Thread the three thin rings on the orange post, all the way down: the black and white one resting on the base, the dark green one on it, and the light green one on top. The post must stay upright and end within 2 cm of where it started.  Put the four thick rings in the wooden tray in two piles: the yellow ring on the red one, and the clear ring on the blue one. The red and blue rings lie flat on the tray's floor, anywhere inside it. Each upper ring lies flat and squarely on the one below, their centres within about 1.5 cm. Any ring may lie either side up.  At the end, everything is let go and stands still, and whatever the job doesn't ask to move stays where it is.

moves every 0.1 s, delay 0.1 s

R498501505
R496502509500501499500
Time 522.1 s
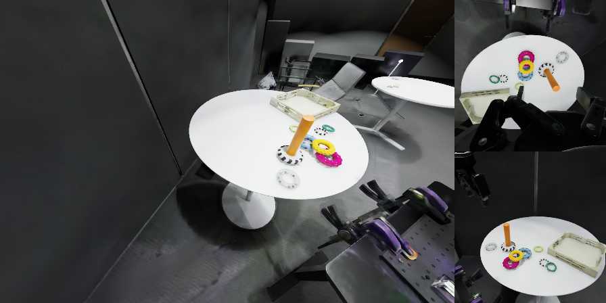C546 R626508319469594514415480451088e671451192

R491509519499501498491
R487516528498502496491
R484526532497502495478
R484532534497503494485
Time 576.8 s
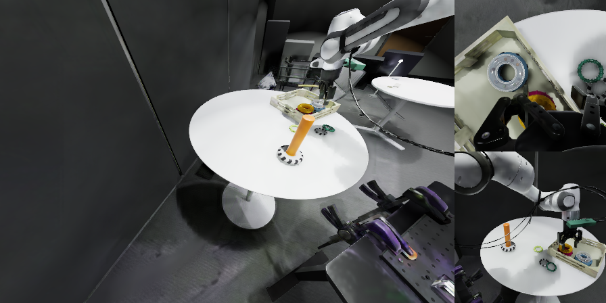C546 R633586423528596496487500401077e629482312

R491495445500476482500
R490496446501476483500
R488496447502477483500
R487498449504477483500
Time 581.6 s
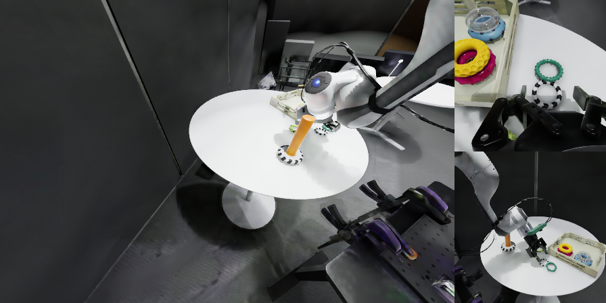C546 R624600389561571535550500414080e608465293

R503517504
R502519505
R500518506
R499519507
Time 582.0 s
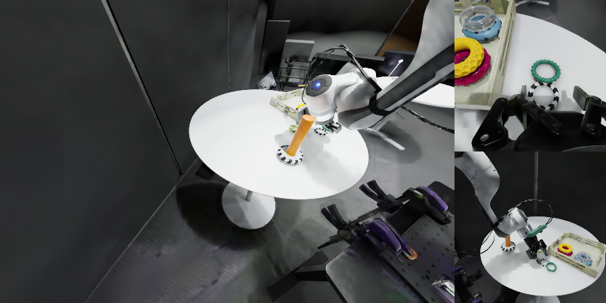C546 R626602388562571534550498413080e608466294

R498519508
R497518509
R497516510
R496513511
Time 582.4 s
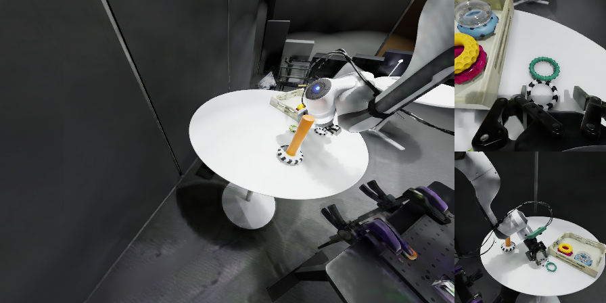C546 R627604388562571534550498413080e608467295

R496511511
R496510511
R497510510
R498509509
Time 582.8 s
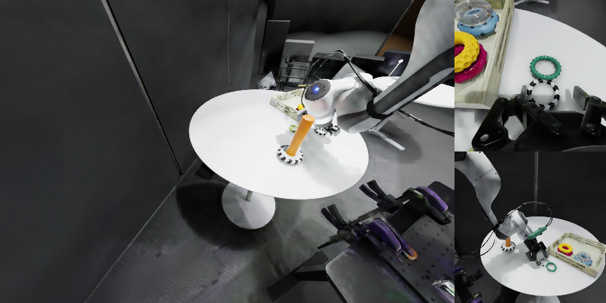C546 R626605388561571535550499414080e607468295

R499508507501499500460
R500505505501500500460
R500501503501500500460
R501498501500500500460
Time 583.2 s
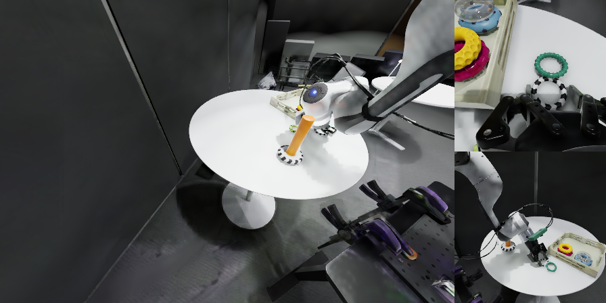C546 R626608390561571536551500414064e607470297

R502499498500500499460
R502499498500500499460
R502499498500500499460
R502499498
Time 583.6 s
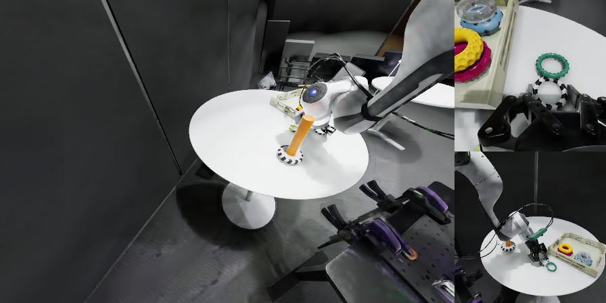C546 R626607391561571536551500414061e607470297

R501499498
R500499498
R500499498
R500499498
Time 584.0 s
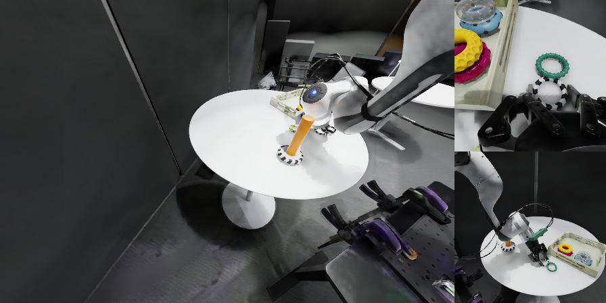C546 R626607391561571536551500414061e606471297

R500499498
R500499498
R500499498
R500499498
R500496496
R500493494
R499484491
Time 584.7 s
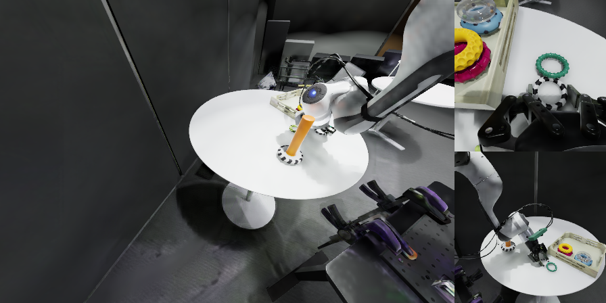C546 R626607391561570536551500414061e606470296

R498474489
R494457489
R491443490
R486429488499499500490
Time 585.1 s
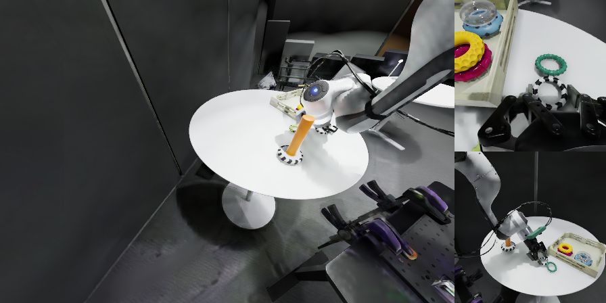C546 R625603389561570537551501414061e607467294

R482421484
R480418477497499501490
R478418472496499501490
R475421467496499501490
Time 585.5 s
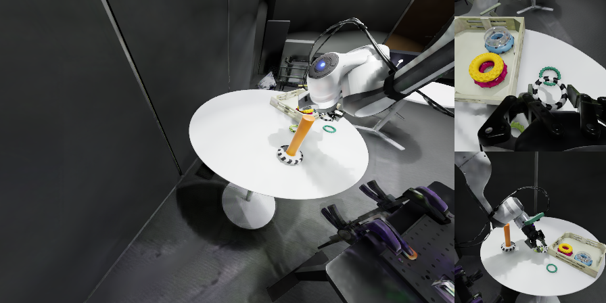C546 R619583389561569539552502415061e611455285

R473423464496499501490
R470432461496499502490
R469439459496499502490
R469453459496500501490
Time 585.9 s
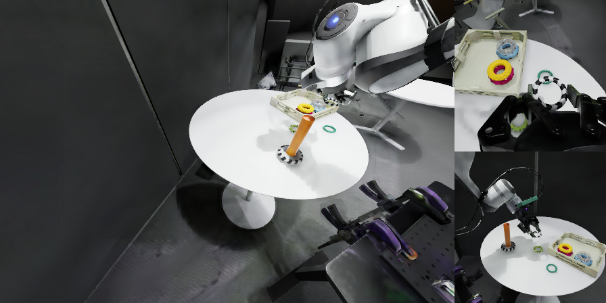C546 R610561382561569540554502416061e617445273

R469465461496500501490
R468478462496500501490
R468487463496499501490
R467493463496500500490
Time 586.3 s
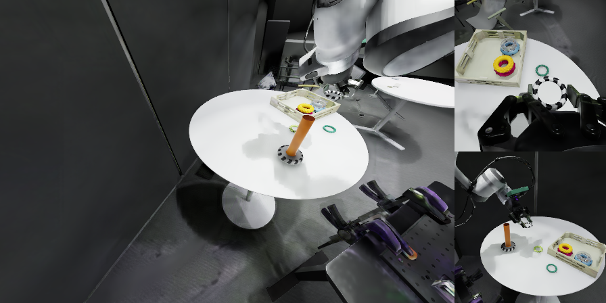C546 R598552371560569541555502416061e620440265

R467495464497500500490
R466495464
R465494465
R464493466498502502490
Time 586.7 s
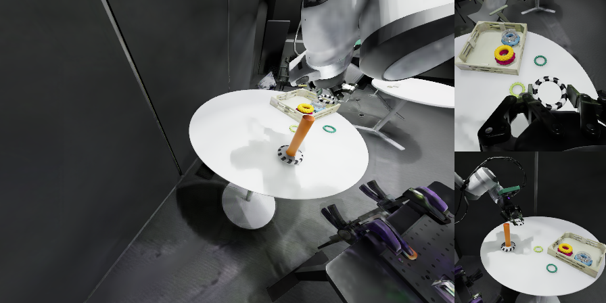C546 R589552363559569541556500417061e618440263

R465492469498502502490
R474492477498502501490
R478494480
R481497483498502501490
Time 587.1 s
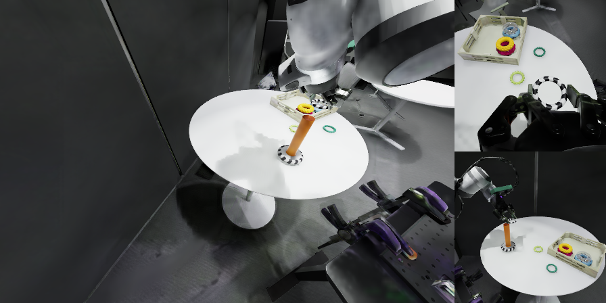C546 R580552355559569542557501418061e617440261

R481499484498502501490
R482500485498502501490
R485500488498503500490
R488502491498503500490
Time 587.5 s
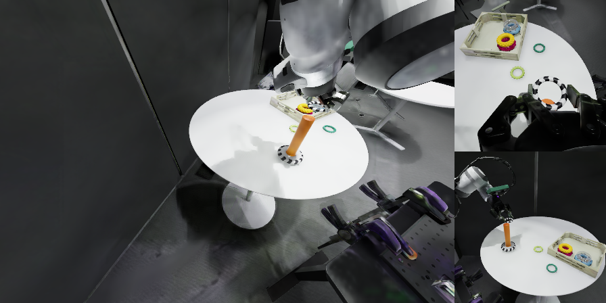C546 R576552351558570542558501418061e616440260

R490504494498503500490
R491506495498503500490
R491507495498503500490
R490508494498503501490
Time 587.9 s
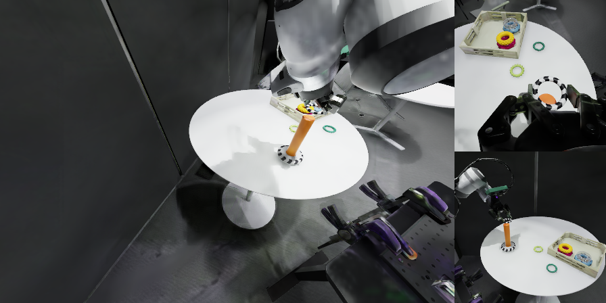C546 R574554350559569542557501418061e614441260

R490506495498502501490
R491503496498502501490
R492501497498502501490
R492500498498502501490
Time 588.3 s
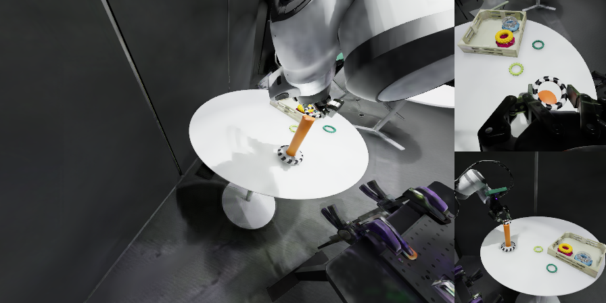C546 R574555349559569542557501418061e613441261

R492499498498502501490
R493499498498502501490
R494499498498502501490
R497499499
